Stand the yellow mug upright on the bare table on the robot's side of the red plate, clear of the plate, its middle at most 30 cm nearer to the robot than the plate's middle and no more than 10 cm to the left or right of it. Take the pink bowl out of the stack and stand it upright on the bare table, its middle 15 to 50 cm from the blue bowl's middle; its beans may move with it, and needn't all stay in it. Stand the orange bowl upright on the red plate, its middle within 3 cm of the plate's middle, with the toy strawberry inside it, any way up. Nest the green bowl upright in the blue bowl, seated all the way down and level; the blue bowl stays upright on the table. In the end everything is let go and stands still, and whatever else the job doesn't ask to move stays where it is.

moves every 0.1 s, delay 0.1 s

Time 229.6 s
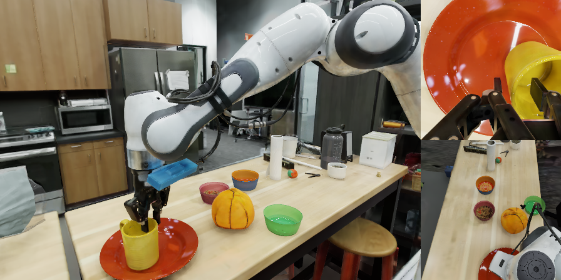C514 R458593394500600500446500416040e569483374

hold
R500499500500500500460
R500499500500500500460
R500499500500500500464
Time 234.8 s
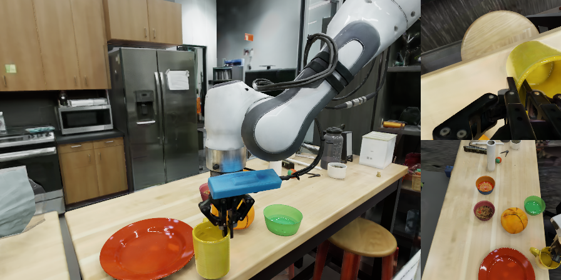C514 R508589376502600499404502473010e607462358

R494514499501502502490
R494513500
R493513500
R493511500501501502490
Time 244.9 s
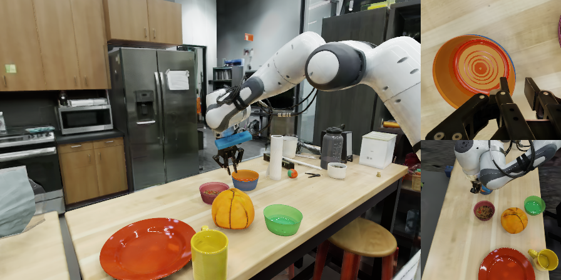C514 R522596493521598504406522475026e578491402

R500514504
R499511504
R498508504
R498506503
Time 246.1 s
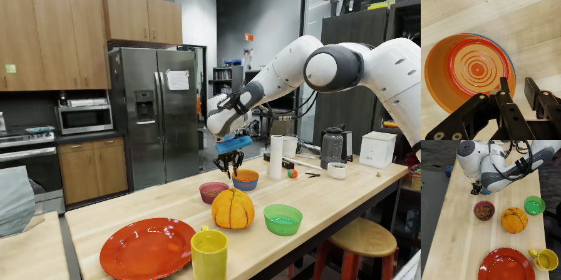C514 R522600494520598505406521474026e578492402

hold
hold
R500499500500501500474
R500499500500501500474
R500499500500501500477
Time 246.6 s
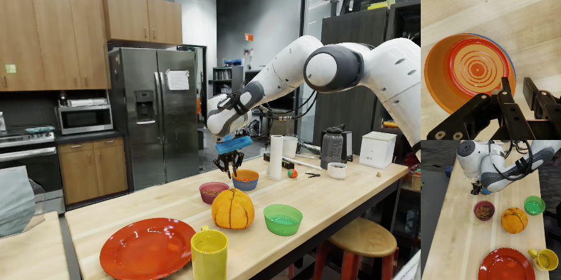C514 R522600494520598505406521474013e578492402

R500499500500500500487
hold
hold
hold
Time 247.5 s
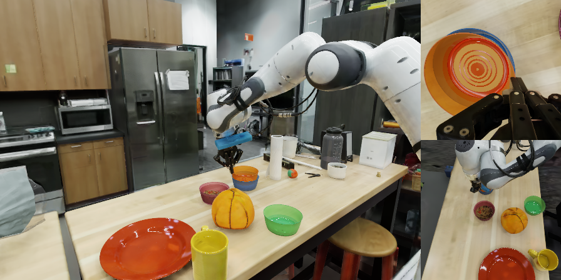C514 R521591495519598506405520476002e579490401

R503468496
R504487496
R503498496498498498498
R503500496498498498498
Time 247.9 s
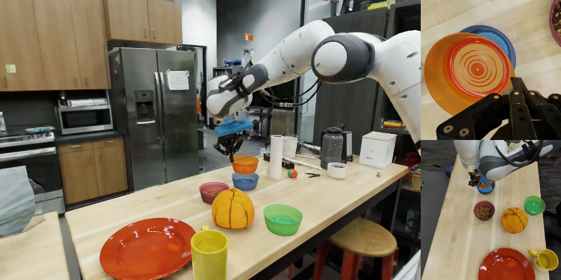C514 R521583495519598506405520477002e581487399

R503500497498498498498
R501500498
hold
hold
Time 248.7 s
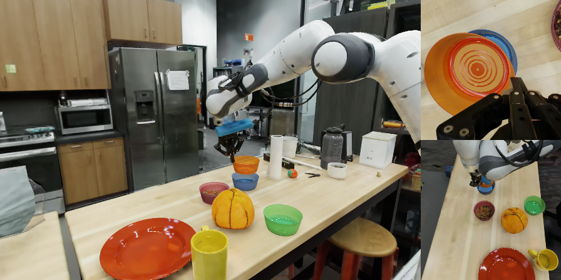C514 R522583494520598505406521474002e581487399

hold
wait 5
R486500494
R472500488
R465501485
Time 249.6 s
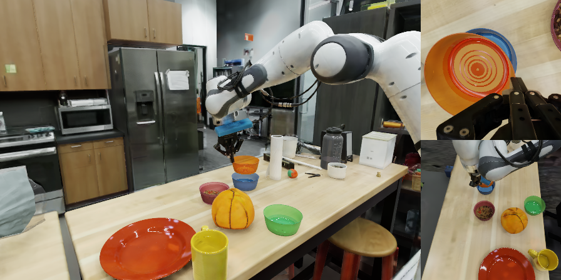C514 R519583493521598505406521473002e579488399

R459501481
R458502480
R456502479500504501498
R467502485500504501498
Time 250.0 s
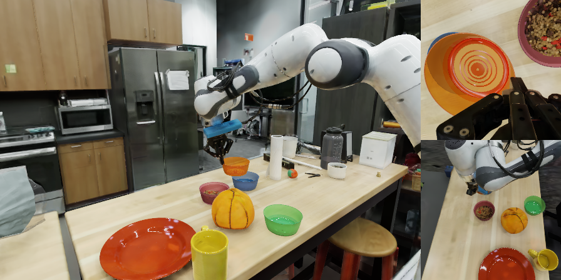C514 R507583487521598505407521472002e575491398

R468502483500504501498
R467502481500504501498
R463502476500504501498
R470502481501504501498
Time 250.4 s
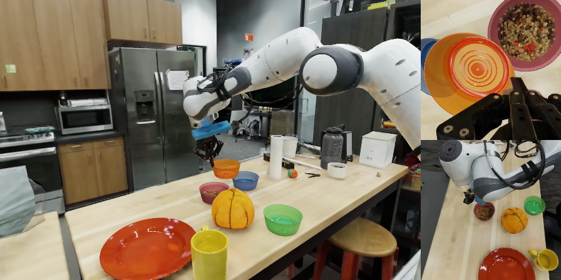C514 R497583481520598505406521472002e571494397

R469502478501503500498
R469502476500504500498
R467501472500504500498
R473501479500504501498
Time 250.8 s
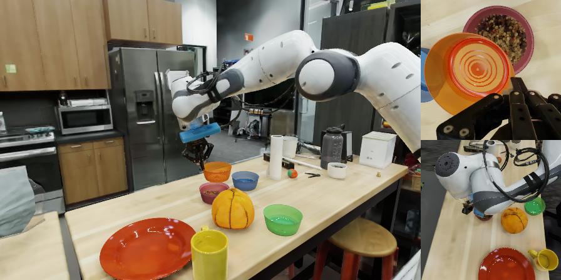C514 R488584473521598505407522472002e567497395

R473501476501504501498
R473501473500504501498
R471501468500504501498
R476501475500504501498
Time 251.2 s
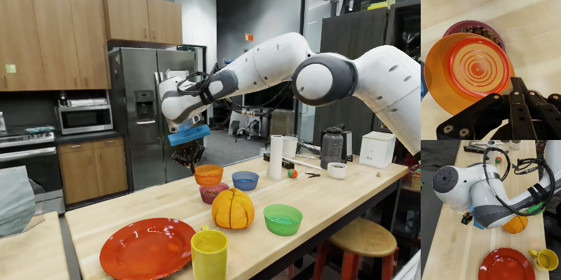C514 R480584465521598506406522472002e564499392

R476501473500504501498
R476502470500504501498
R474502465500504501498
R479501472500504501498
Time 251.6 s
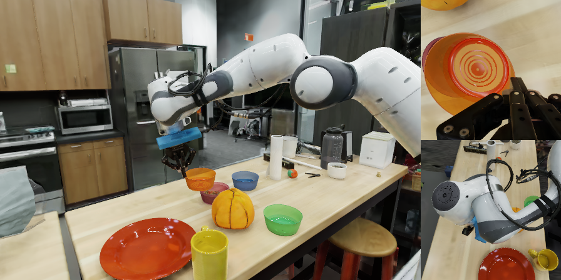C514 R473584455521598506406521472002e561500389

R480501470500504501498
R480501468500504501498
R478502463500504500498
R482501470500504500498
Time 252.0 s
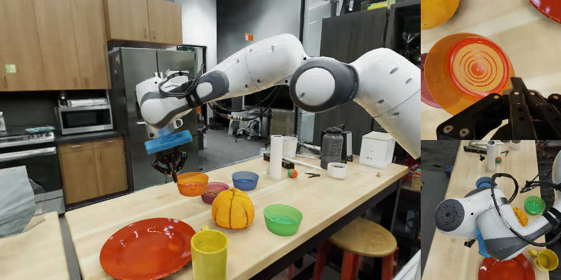C514 R466584445521598506406521472002e558501386

R482502468500504501498
R482503467500504501498
R481503463500504501498
R484502470500504501498
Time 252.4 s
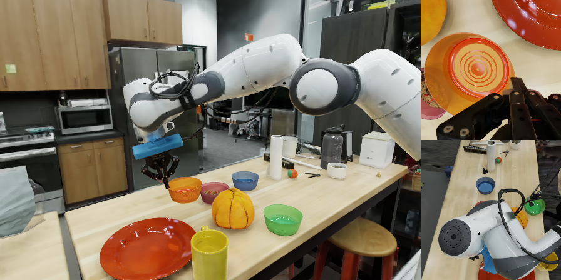C514 R460585433521598506406522472002e556502382

R484503468500504501498
R484503465500504501498
R482504460500504500498
R486503468500504500498
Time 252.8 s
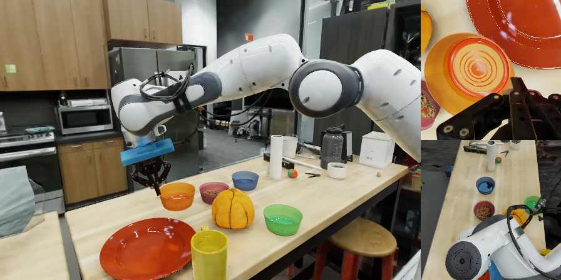C514 R456586424521598506406522472002e554503379

R485503467500504501498
R485503466500504501498
R484503461499504501498
R487502468499504501498
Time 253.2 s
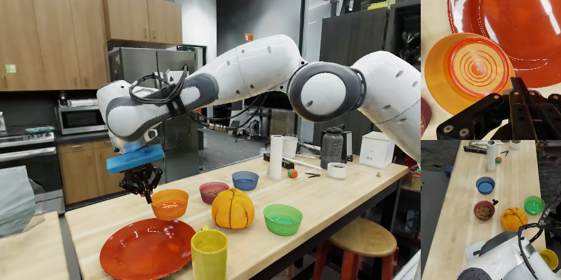C514 R452587413521598506407522472002e552504375

R486503466500504501498
R485504464500504501498
R484505460500504500498
R485511461500504500498
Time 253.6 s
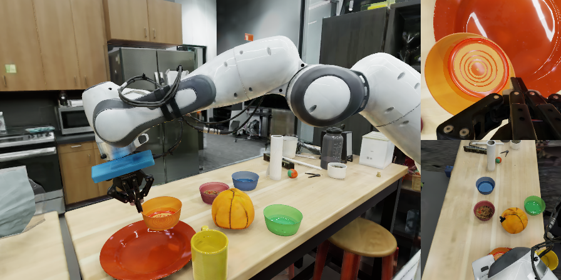C514 R448588402521598506407522472002e550506371

R486516467500504501498
R488518475499504501498
R492519486499504501498
R493518494499504502498
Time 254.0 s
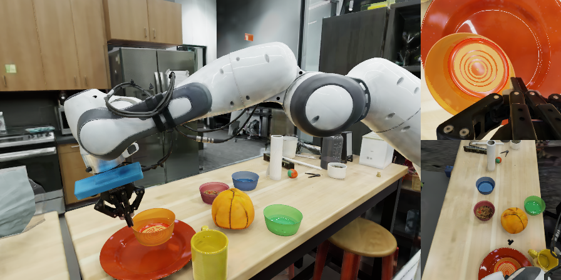C514 R445592392522597507407523471002e548510368

R494517498499504502498
R494514499499504503498
R494512499499504503498
R494511499500505503498
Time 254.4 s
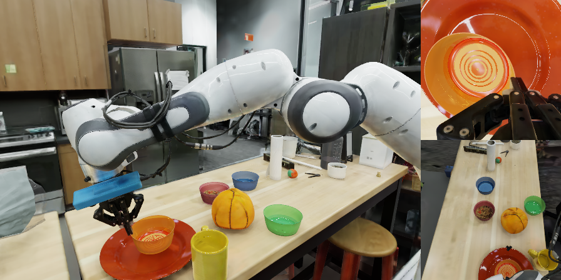C514 R445597392522597507407523471002e547512367

R495511498500505502498
R495511498499504502498
R495509498499504503498
R494506498499504503498
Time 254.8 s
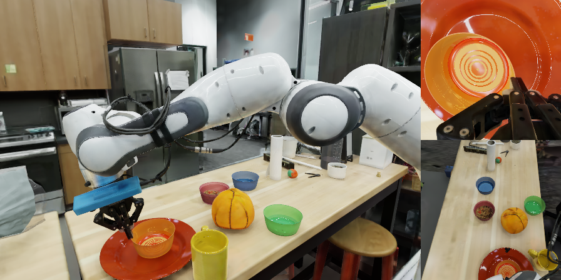C514 R445599392523597506407524472002e547513367

R495504498500504503498
R496502499500504503498
R496502499500504503498
R496502498500504502498
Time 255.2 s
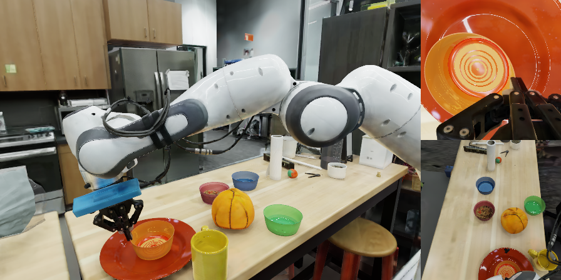C514 R444600392522597506407523472002e547513367

R497502498499504502498
R498502499499503502498
hold
hold
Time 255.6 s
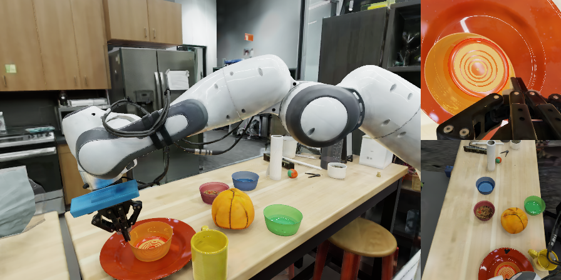C514 R443600391520598506406521475002e547513368

hold
R502499500
R502499500
R502499500
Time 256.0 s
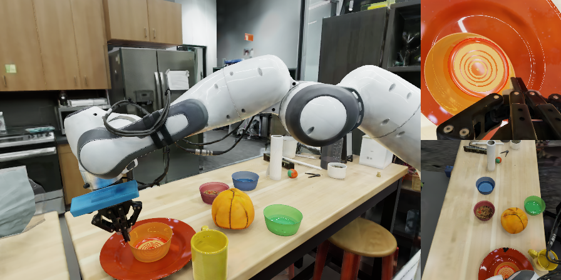C514 R443601392520598505405521475002e547513368

R502499500
R502499499
R502499500
hold
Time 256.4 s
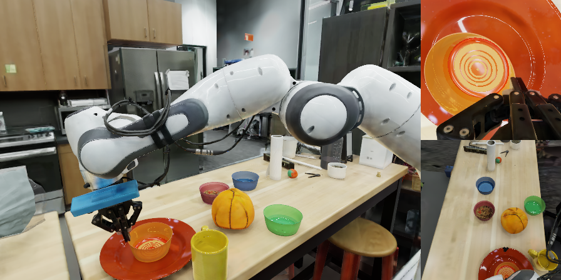C514 R443601392520598505405521475002e547513368

R501499500500499499524
R500499500500499500524
R500499500500499500522
R500498500500499500513
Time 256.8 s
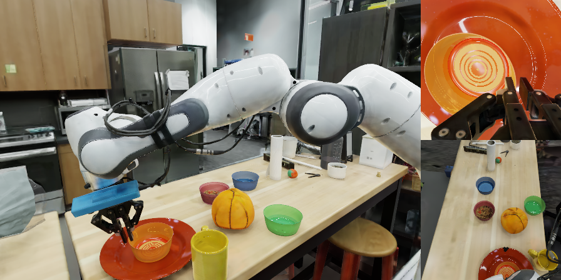C514 R444601391520598505405521475022e547513368

R499498500
hold
hold
hold
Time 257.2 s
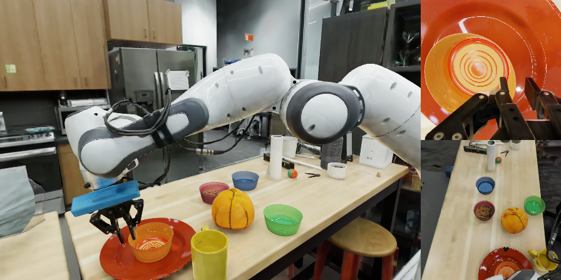C514 R444600391520598505405521475027e547513368

hold
hold
R503488501
R505476502
R517470503
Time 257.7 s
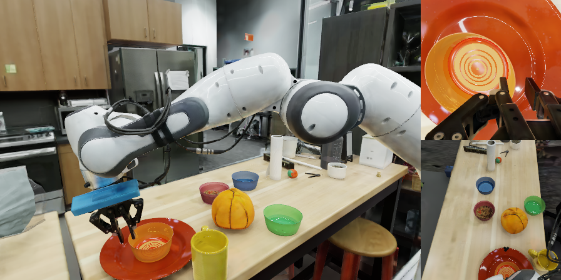C514 R443599391519598505405520474027e548510368

R531468505500499499500
R545475506500497498500
R553482507501495498500
R556489507501494499500
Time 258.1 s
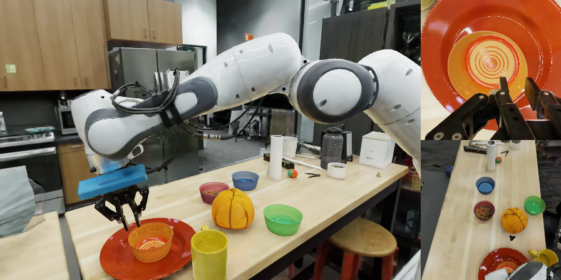C514 R450590393520598505406520472027e554500368

R559493506501493499500
R560494506501492500500
R559493506501491500500
R559492505502491501500
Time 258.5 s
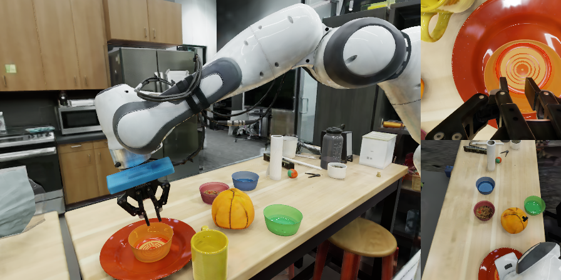C514 R465588394520598506409521465027e564486367

R559491505502491501500
R557491505502491501500
R556490506501491501500
R555490507501491501500
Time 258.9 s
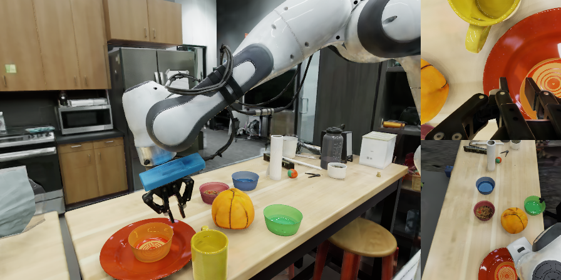C514 R480587394520598508412522457027e576476366

R553490507501491502500
R553492508501491502500
R552493509501491502500
R551494510501491502500
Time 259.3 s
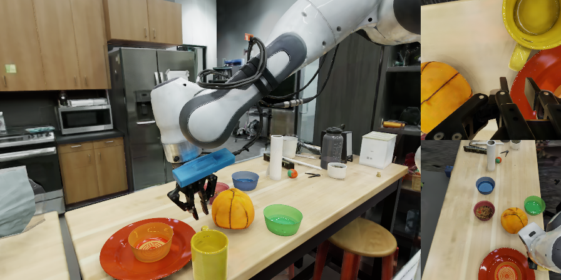C514 R496585395520598509417522449027e588469364

R550498511502491502500
R549501512502491503500
R547503513502492503500
R547505515501492503500
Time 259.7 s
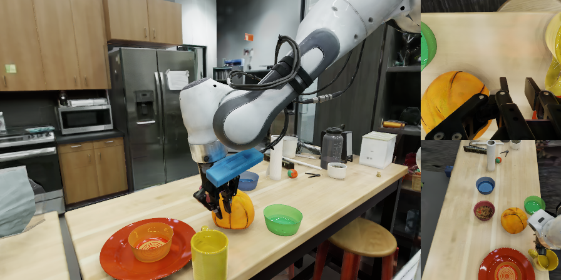C514 R511587397519598511422522442027e600464363

R546505517501491502500
R544505518501491502500
R542505519501491503500
R541506521501492503500
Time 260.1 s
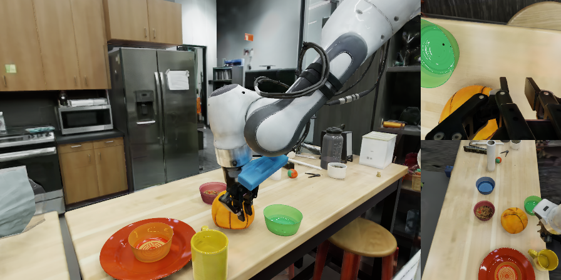C514 R525590400518598512427522435027e609462361

R538505521501493503500
R527502518502495503500
R521500517502496503500
R516499516502497503500
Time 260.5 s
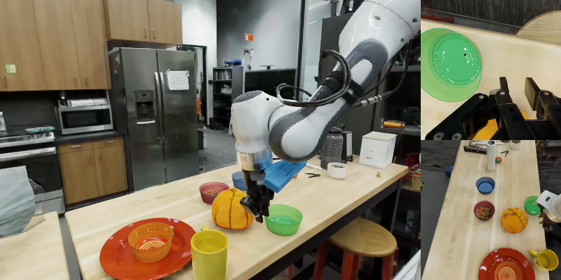C514 R536594404517598513431522431027e616461360

R513499517501498503500
R511498517
R509498517
R506497516
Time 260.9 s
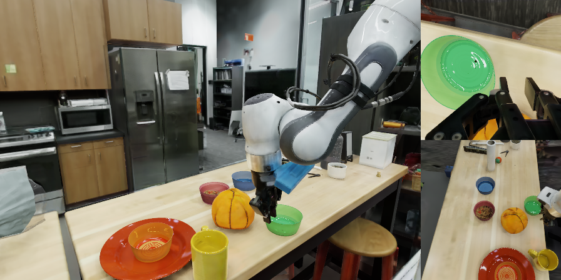C514 R541595406516598513432521430027e619461360

R505496515
R504496515
R504496515502499502500
R503496515
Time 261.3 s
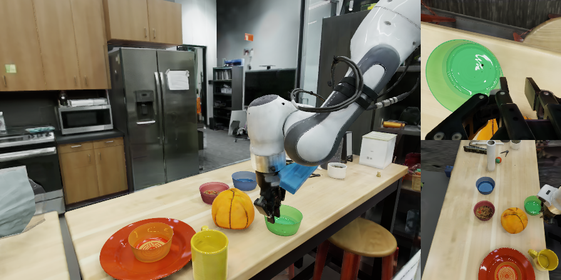C514 R544596407516598513432521430027e620461360

R501495514
R498494512
R497493511
R496493511
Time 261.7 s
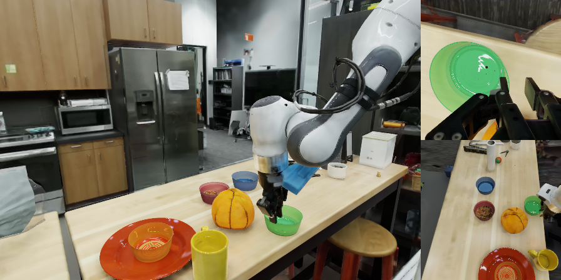C514 R545597408516598514432521429027e621461360

R497494510
R497496507
R497498504
R497499502
